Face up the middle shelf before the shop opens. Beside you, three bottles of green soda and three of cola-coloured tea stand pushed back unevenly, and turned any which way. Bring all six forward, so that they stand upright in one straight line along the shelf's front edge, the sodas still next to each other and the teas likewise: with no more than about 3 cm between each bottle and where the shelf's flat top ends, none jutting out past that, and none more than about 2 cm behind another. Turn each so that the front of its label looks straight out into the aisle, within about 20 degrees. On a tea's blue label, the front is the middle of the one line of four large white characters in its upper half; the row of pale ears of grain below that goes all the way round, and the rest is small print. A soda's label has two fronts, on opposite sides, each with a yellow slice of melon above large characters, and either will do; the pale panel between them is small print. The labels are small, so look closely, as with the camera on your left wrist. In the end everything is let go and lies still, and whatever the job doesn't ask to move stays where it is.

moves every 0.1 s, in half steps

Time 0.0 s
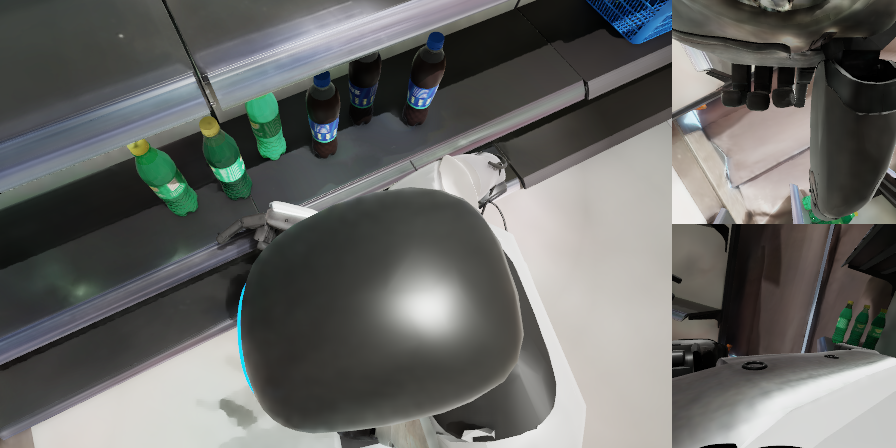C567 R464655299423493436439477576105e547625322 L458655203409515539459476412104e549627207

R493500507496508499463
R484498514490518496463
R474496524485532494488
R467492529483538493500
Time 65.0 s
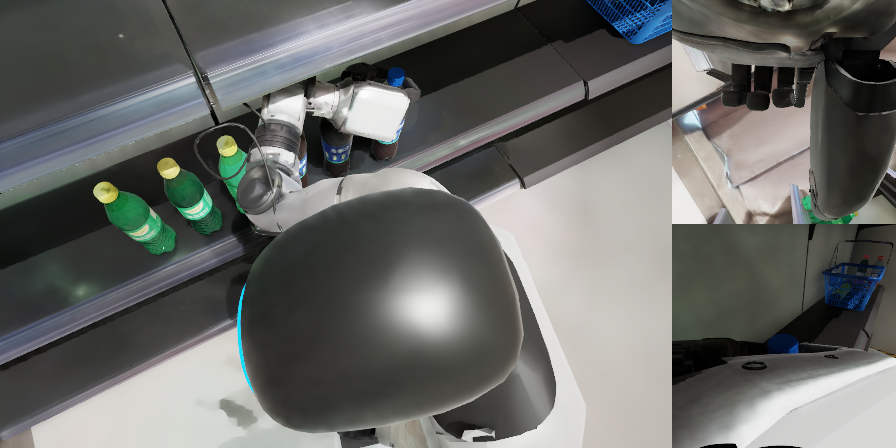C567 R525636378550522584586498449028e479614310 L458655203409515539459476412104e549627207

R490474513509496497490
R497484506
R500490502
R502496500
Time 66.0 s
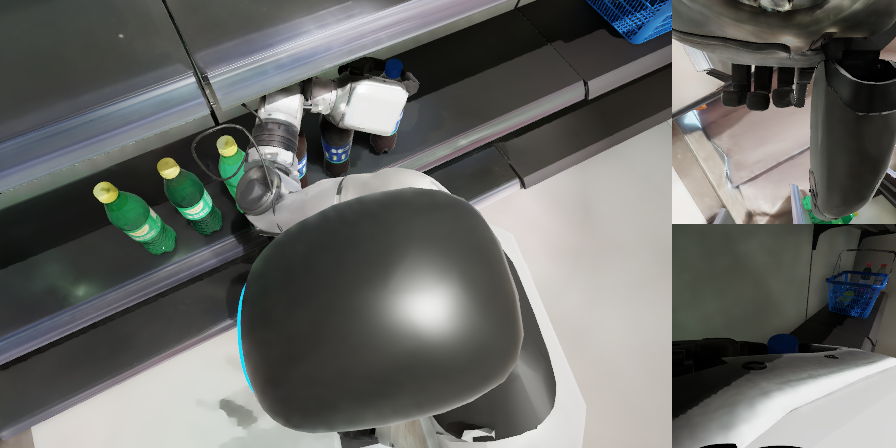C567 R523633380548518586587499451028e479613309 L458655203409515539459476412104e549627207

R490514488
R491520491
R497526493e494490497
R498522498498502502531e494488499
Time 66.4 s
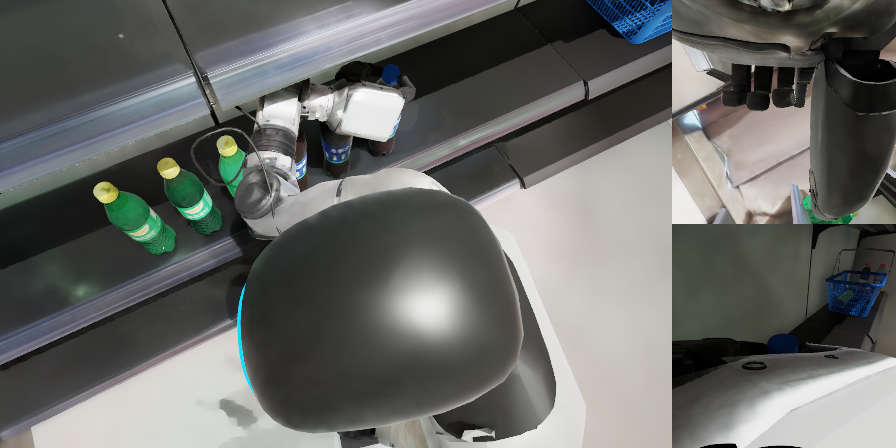C567 R522635379549517586587499451031e479614308 L458655203409515539459476412104e549627207

R498514498498500500531
R500506500498500500518
R492520497491498505506
R492522497491496505500
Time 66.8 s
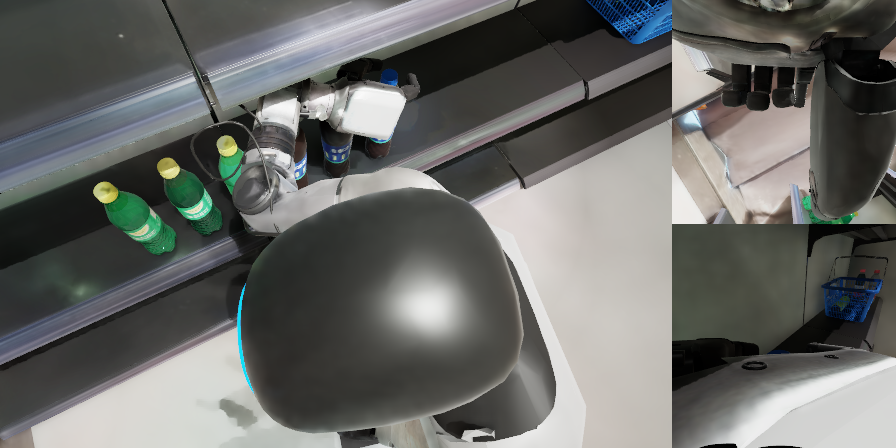C567 R524633379551513585586500449048e478612308 L458655203409515539459476412104e549627207

R490524496491496505500
R492520497493496503500
R500494500502492500517
R508470503509484497517
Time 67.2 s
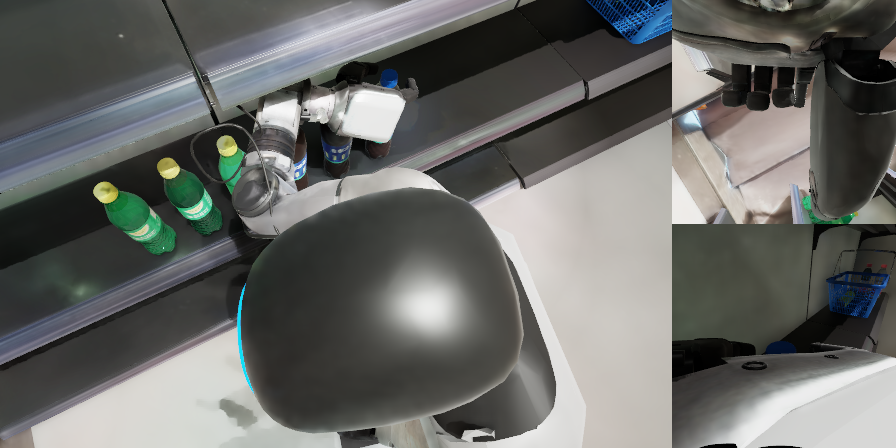C567 R523635379547516587588500453058e478613307 L458655203409515539459476412104e549627207

R534444501517476493510
R557428499524470490505
R576446496517472493500
R587468489509478497500
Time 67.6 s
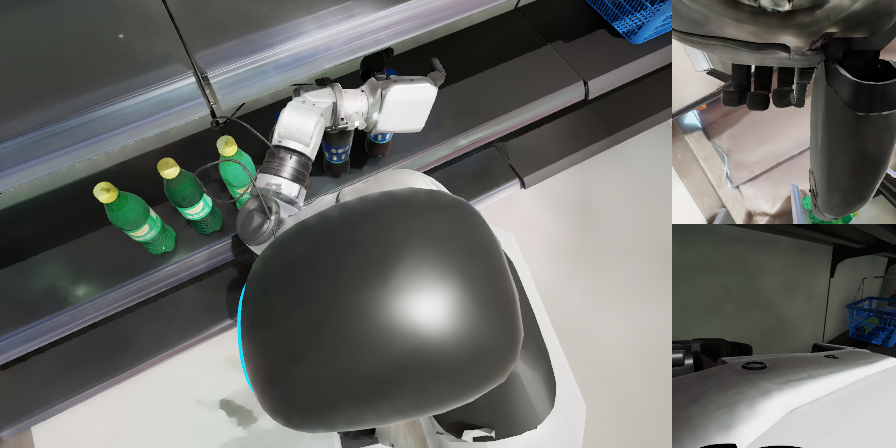C567 R532626379531504595595500469061e480618302 L458655203409515539459476412104e549627207

R585488487502480500500
R586504483500484500500
R586514483500488500500
R579518486500490502500
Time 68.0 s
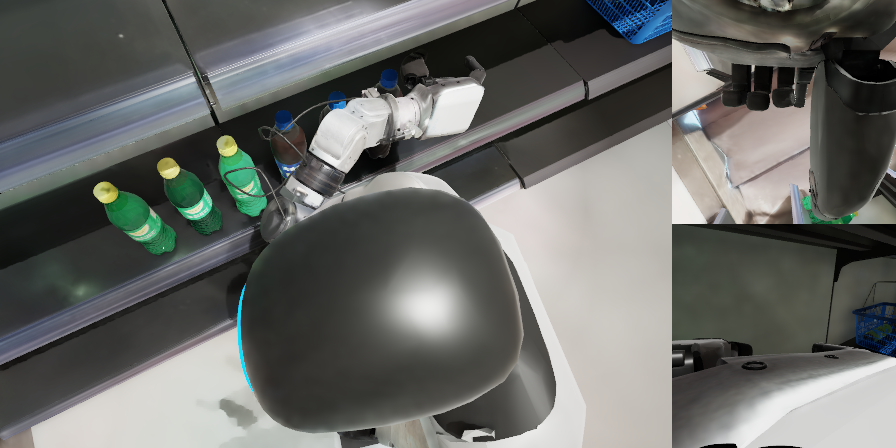C567 R546626378520503598598499480061e486625304 L458655203409515539459476412104e549627207

R559514487500494502500
R549514487500496502500
R547510487502496500500
R546508489
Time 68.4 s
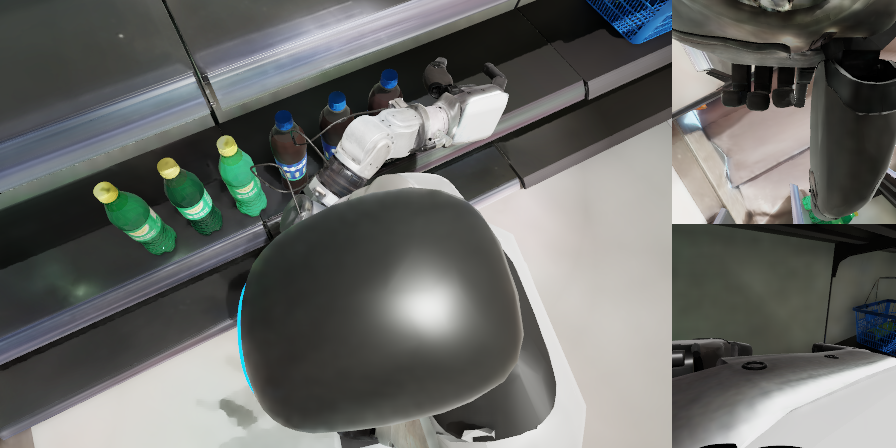C567 R553628377517504598599499483061e491629307 L458655203409515539459476412104e549627207

R538508490504496503500
R532506491
R530502491504500501500e509506505
R528500492504500499500e507502505
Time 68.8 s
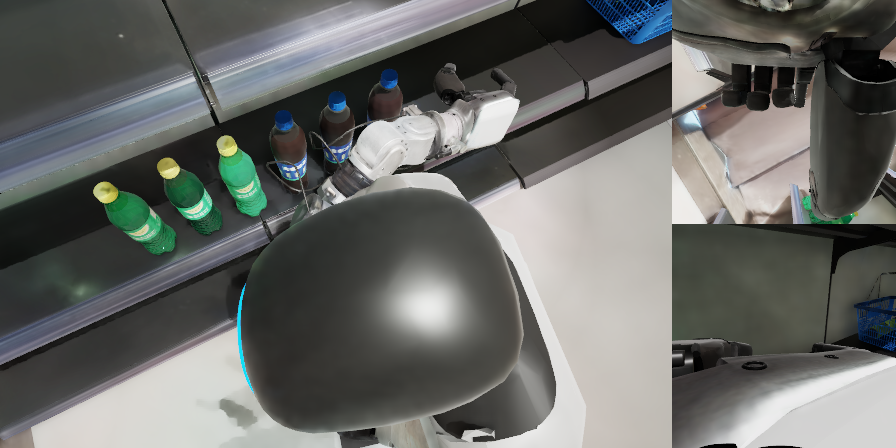C567 R558630376514504599599502486062e495632308 L458655203409515539459476412104e549627207

R528498492
R527496496505498497500
R525496496505498497500
R519494495
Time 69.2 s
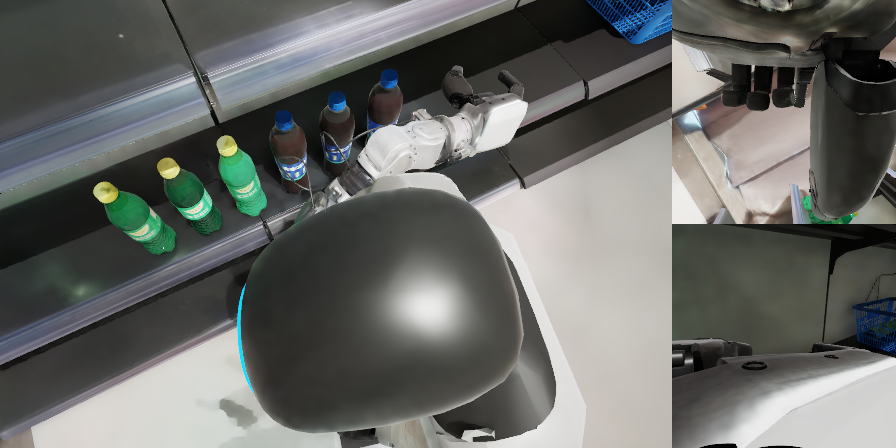C567 R561631375513503599599501487062e497633308 L458655203409515539459476412104e549627207

R513494496
R510490498
R510490498
R510490498
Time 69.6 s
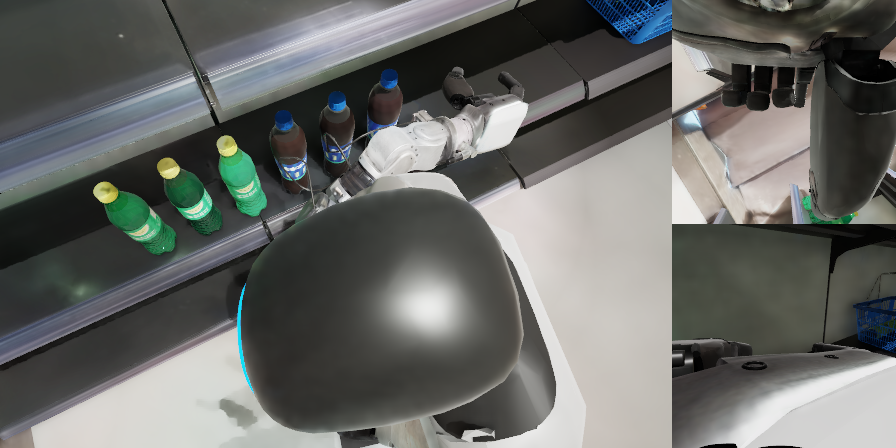C567 R561632375513504599599501487062e497633308 L458655203409515539459476412104e549627207

R510490498
R509492497
R505494497
R503494496
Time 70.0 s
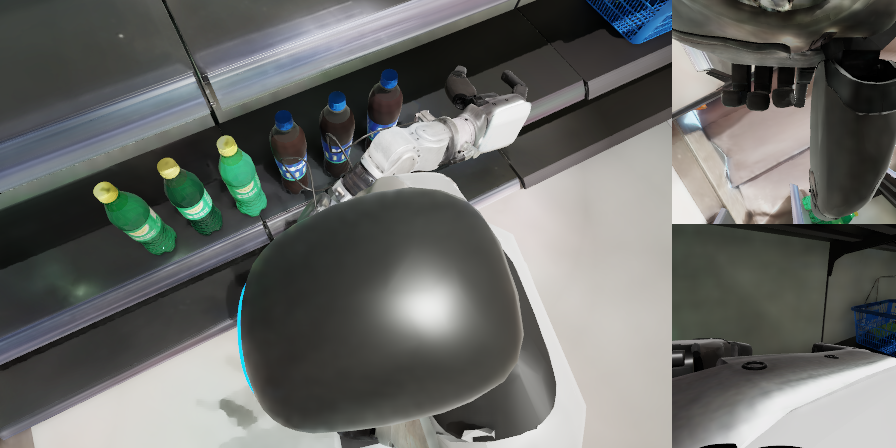C567 R562631375513502599599500487062e498633308 L458655203409515539459476412104e549627207

R502496498
hold
hold
hold
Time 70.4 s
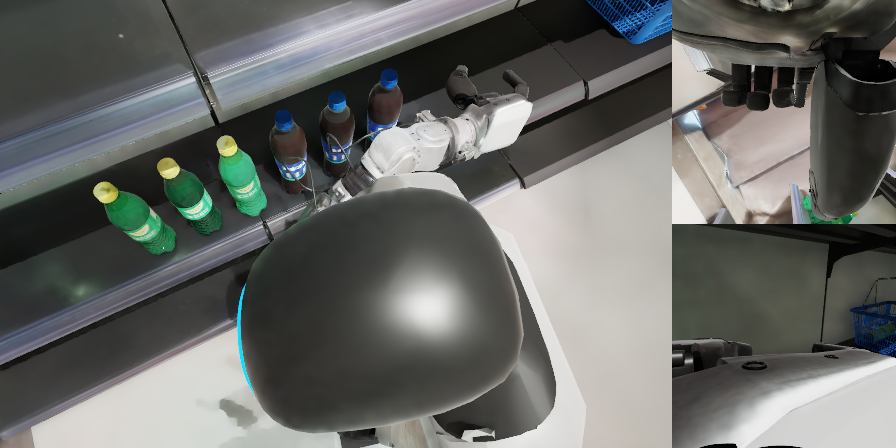C567 R562630375513502599599500487062e498633308 L458655203409515539459476412104e549627207

hold
hold
hold
hold
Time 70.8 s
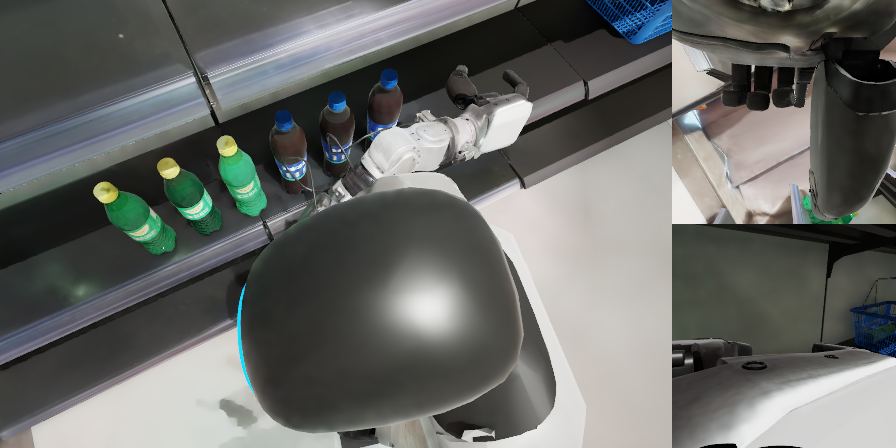C567 R562630375513502599599500487062e498633308 L458655203409515539459476412104e549627207

hold
hold
hold
hold
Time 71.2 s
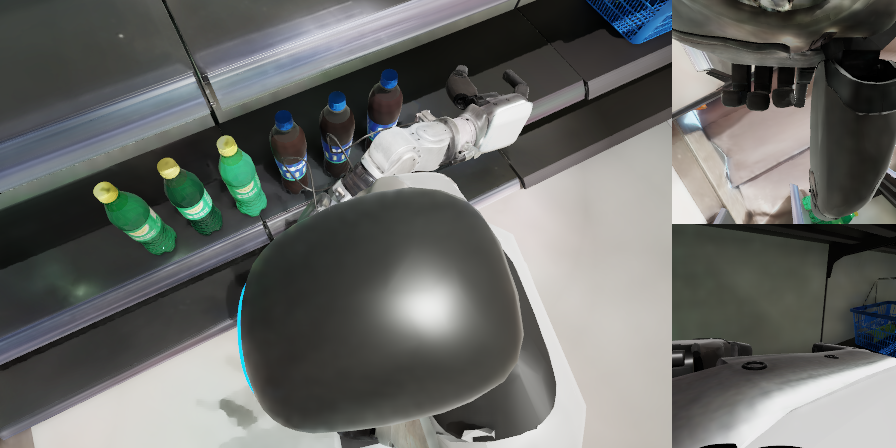C567 R562630375513502599599500487062e498633308 L458655203409515539459476412104e549627207

done
